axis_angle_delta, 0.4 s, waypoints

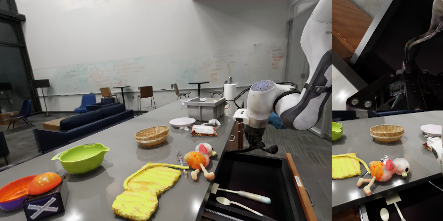R 480 -61 36, 33 -28 -90, -88 24 -40, 6. Camera -25 573 404, 90 -37 -21, -39 -92 -8

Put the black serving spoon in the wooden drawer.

position: 0.9 -0.6 -7.7; rotation: 0.97 -0.24 0.02 1.9; gripper: 0.0
